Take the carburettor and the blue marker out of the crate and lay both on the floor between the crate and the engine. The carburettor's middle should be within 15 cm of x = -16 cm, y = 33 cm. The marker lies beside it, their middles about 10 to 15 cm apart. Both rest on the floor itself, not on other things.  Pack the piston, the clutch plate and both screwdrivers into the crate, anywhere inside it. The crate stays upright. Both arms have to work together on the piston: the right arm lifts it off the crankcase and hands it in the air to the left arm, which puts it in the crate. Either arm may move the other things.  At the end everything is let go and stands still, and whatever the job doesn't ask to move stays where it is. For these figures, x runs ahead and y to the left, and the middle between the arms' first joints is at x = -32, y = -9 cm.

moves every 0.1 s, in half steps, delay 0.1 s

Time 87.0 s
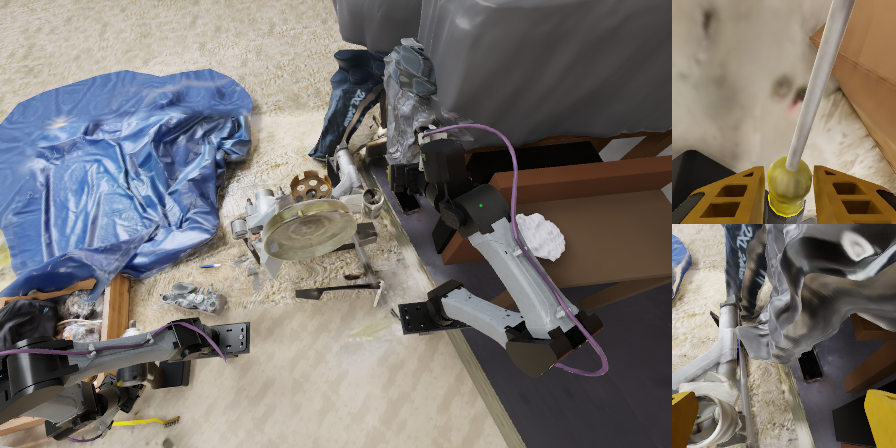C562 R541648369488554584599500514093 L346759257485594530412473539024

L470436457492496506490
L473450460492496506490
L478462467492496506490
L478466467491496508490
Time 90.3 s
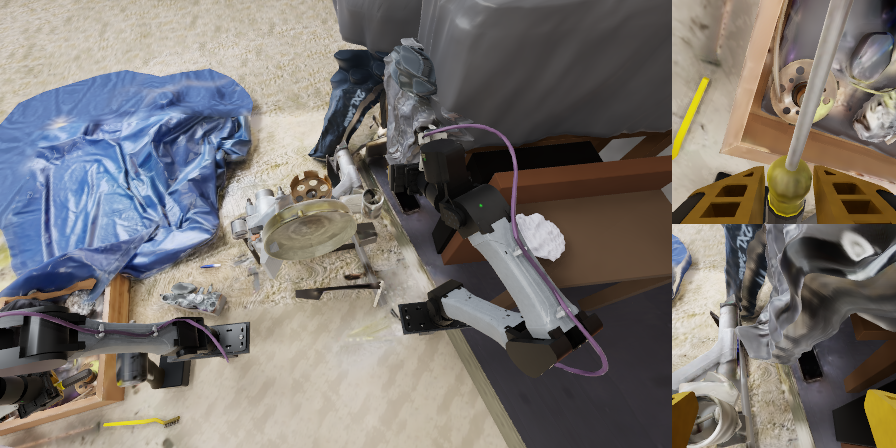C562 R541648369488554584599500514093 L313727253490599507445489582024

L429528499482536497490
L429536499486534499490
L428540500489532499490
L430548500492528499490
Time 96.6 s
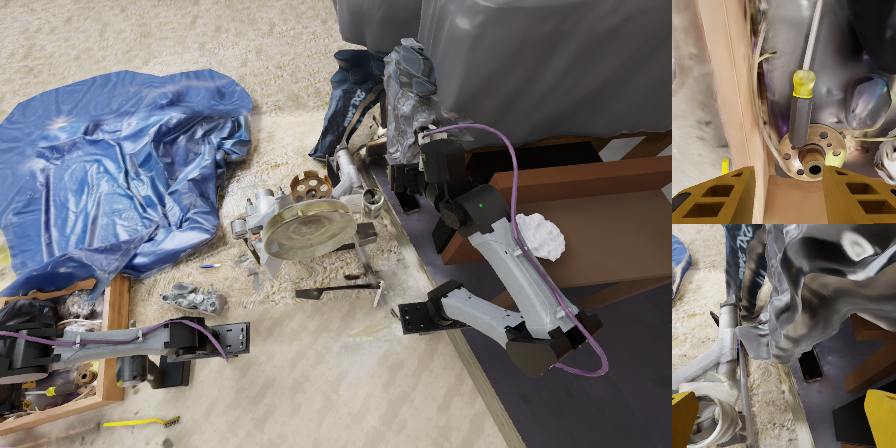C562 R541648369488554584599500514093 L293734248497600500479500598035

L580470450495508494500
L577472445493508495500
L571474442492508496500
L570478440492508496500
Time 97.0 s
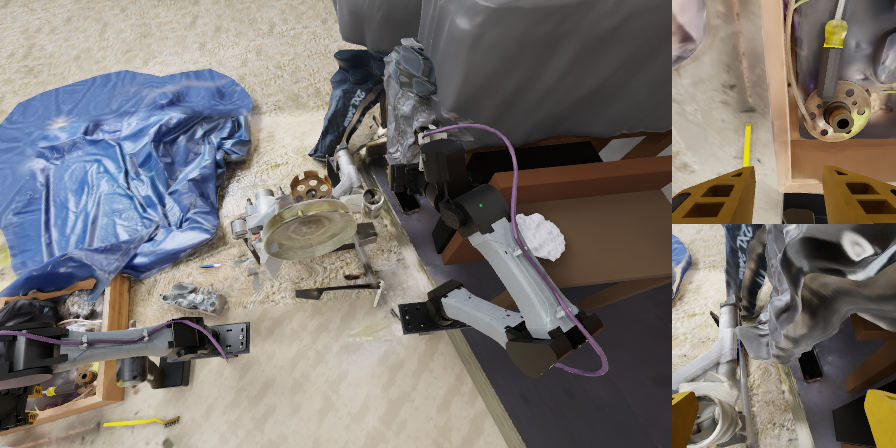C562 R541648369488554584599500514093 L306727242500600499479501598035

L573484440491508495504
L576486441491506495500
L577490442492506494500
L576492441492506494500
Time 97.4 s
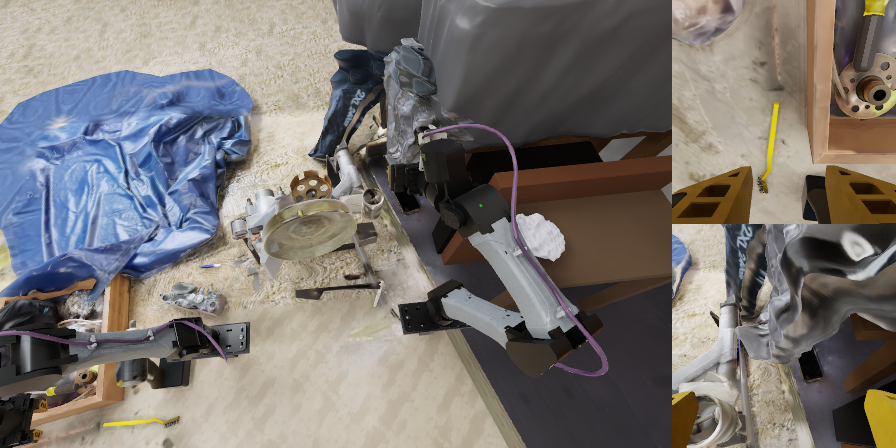C562 R541648369488554584599500514093 L317723233500600496479503598038

L576496441494504492500
L580500443494504492500
L581504444495504491500
L582504446495504491500
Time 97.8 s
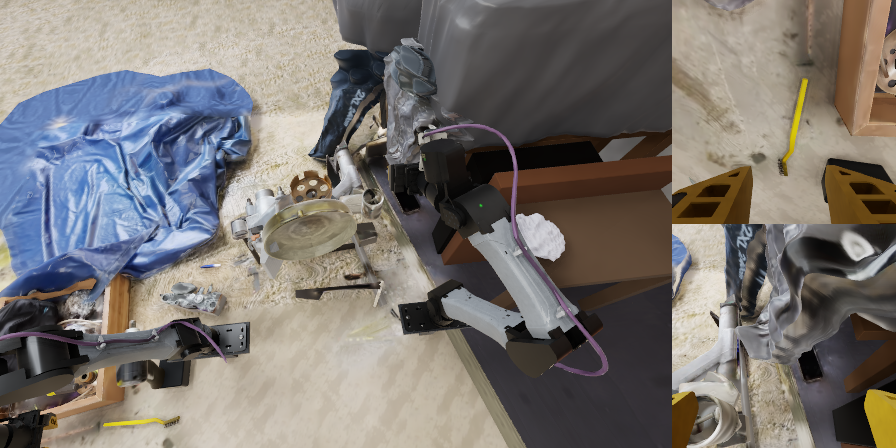C562 R541648369488554584599500514093 L328721225502600495477506597038

L582508448495504491500
L583510450497502490500
L584512452497502490505
L586514453497502490505
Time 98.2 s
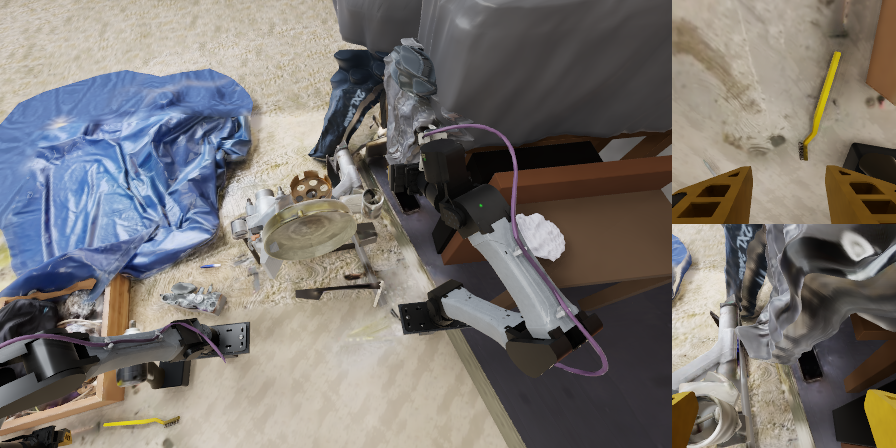C562 R541648369488554584599500514093 L341721217504600494474507596039

L588518456498502488500
L587518457498502488500
L586520460498500488500
L587522465500500490500
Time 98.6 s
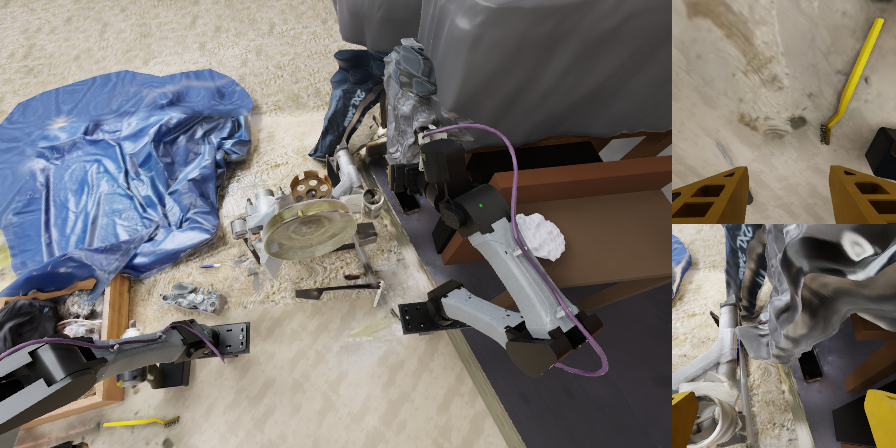C562 R541648369488554584599500514093 L353723210508599493471509595042

L589524466501500489500
L589526466501500489500
L590528471501500489500
L591532475504500489500
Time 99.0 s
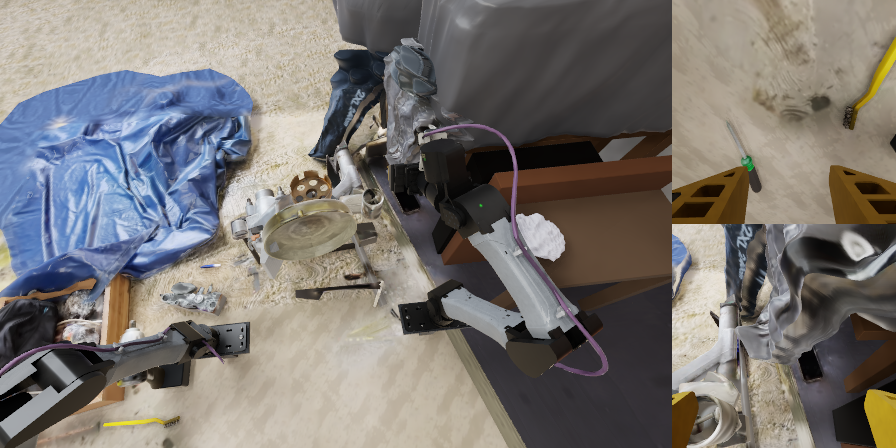C562 R541648369488554584599500514093 L366726205511599494467509594042

R492508499504492505500 L592534479504500489500
R482516497506482511500 L590536481504498489500
R471530493511470514495 L591540485505498488505
R463530489515460519495 L589542489508498488505
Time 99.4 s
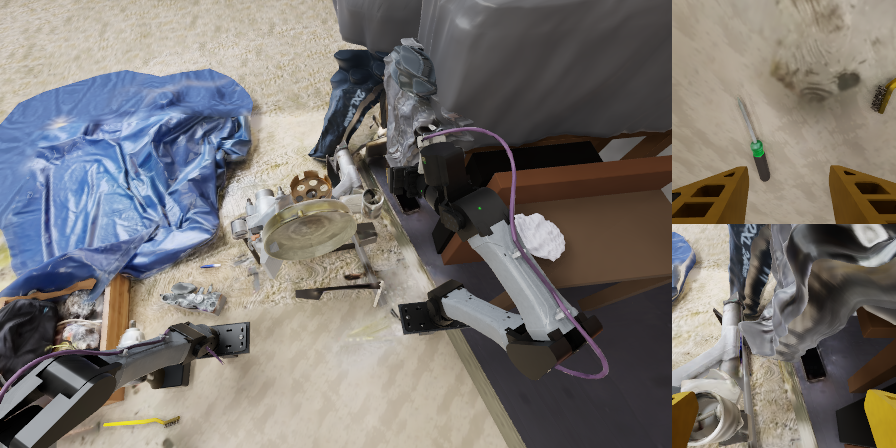C562 R540651368485553583599502517092 L379729201514599495462510592043

R456528490521454519493 L591548495510498490500
R450522489524448519500 L594556501513498487500
R446522488527446517495 L596564510515498487500
R446520485530444514500 L594568514517498489500
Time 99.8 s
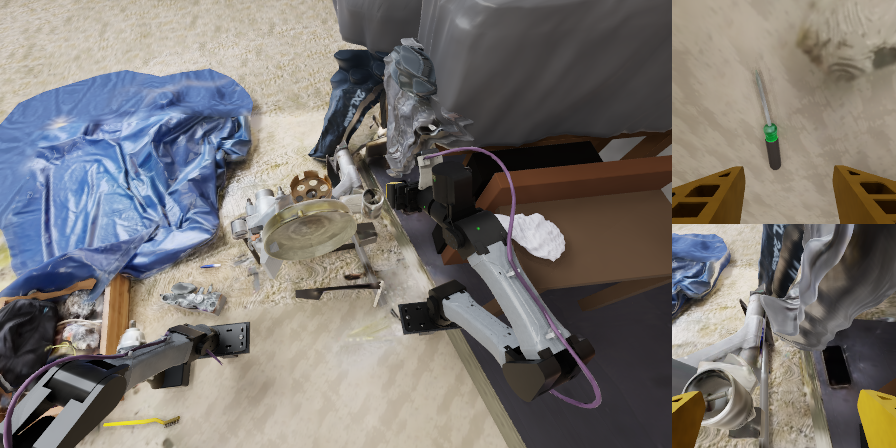C562 R537660366467548581594509533084 L392731197516599495457511589047

R447520479531442513494 L593570519517500489500
R451518478533442512495 L590570522517500489500
R458500483528454508500 L563560521515502490500
R459496482528456508500 L555558522515502493500
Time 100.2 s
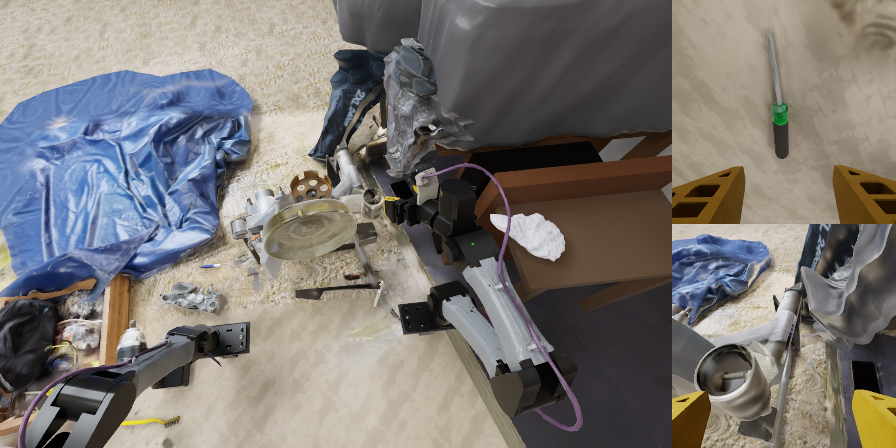C562 R533668363448540576584511552078 L406737197519598499453510587047

R464496481529458507500 L549556525515504493500
R472508482525462505500 L554558528516502495500
R476504483521468504500 L545556530516502495500
R476496483521472504493 L537554529516504495500
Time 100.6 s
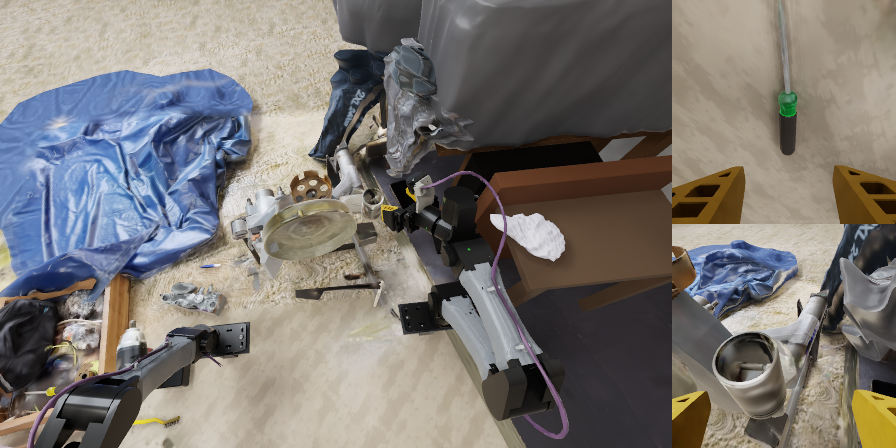C562 R530671361436532570575509565078 L412741197520598500451510587047

R480494485521474504494 L528552528516504495500
R485500484518478503500 L526552528515504496500
R487500487515480503500 L525550531515504496500
R486498486515480503500 L525548531515502496500
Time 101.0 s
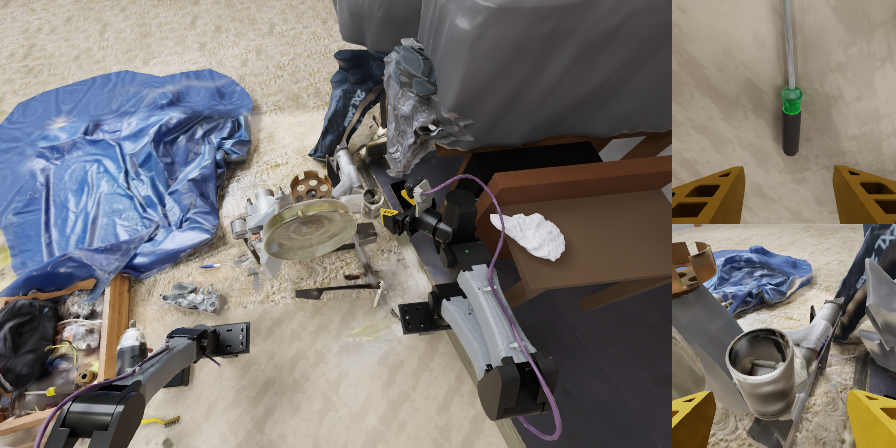C562 R528673360430528566569506572072 L415744197520598501451509587047

R487500487514482501500 L524548532515502496500
R489502486513482503500 L524550532516502495500
R490502488511484501500 L521546532516504495500
R491498489510488502500 L518540532515504496500
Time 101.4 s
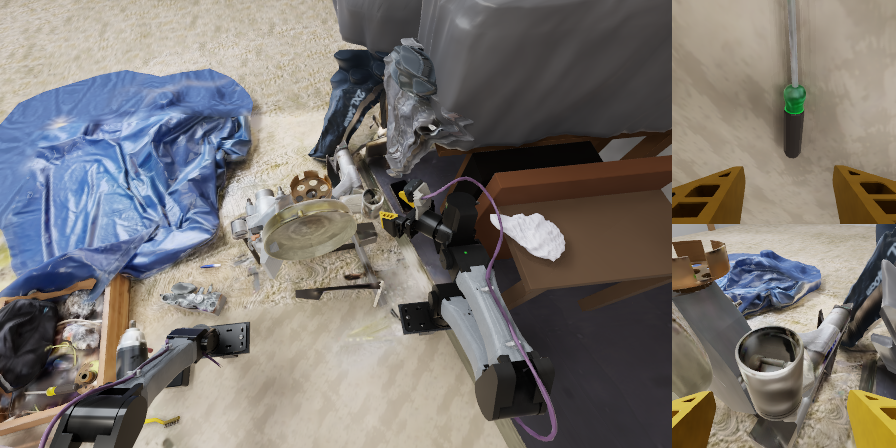C562 R527674359426525563565504576072 L417746197520598501450510586047

R492496491508490501500 L515536531515504496500
R494496492507492502500 L514534530515504496500
R494498492506492501500 L513532531515504496500
R495498494506492501500 L513532531515502496500
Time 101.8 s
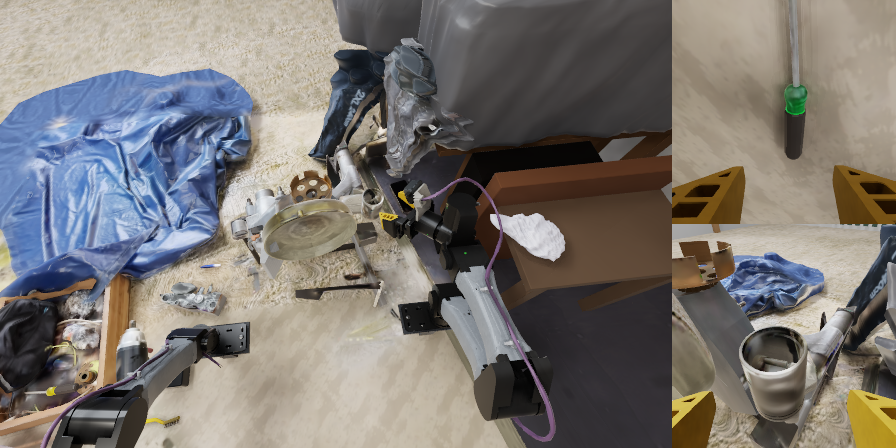C562 R527673359425524561564503577072 L417747197521598501451510587047

R496500495504494499500 L511528530513502497500
R497500497 L508516519509502498500
L504506507
hold
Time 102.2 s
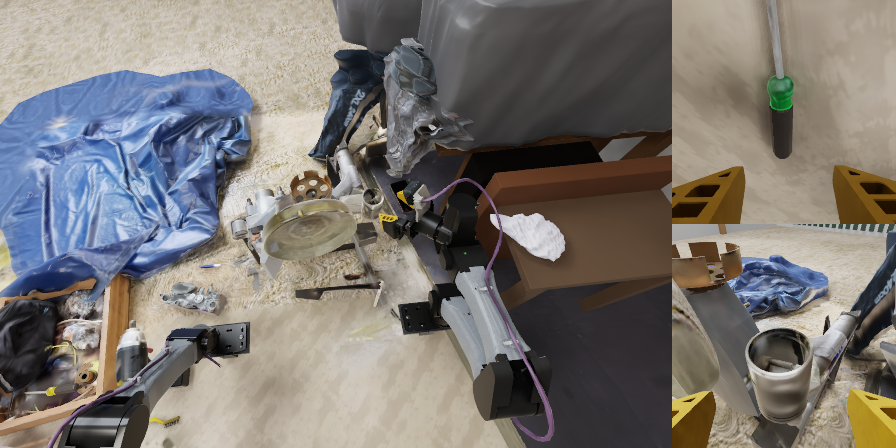C562 R526673358423522560562501579072 L419751201522597506452505587047

hold
hold
R495508504498500501500
R491514508498498501500
R486520511498496501500
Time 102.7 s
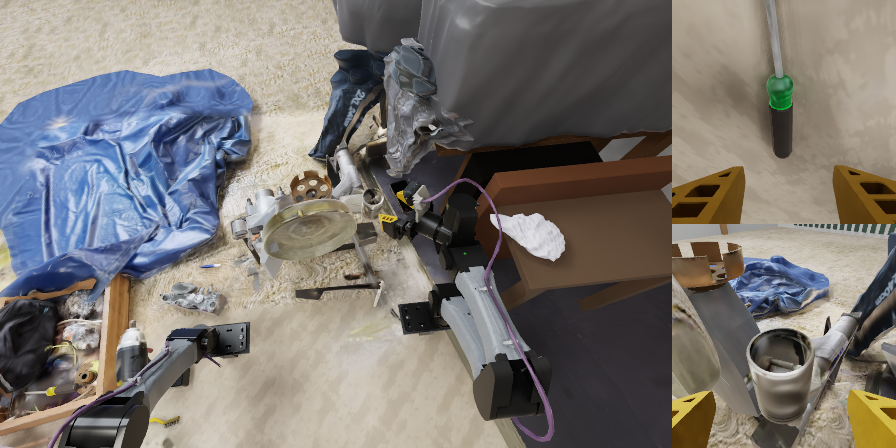C562 R526674358423522560561501579072 L419751201523597507452505588047

R483524517498496501500
R478526518498494501500
R478524518
R480518519501496502500 L503508500499500498500
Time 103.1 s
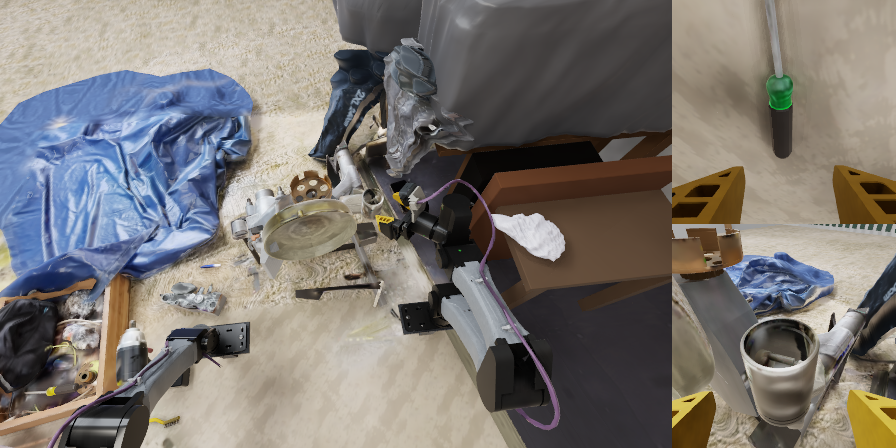C562 R524678360421523557559501581072 L419751201523597507452505588047

R480516519 L506518501496500498500
R481516521 L510530502492502496500
R481516521501500502500 L513536503491502495500
R482516522 L516540500488502495500
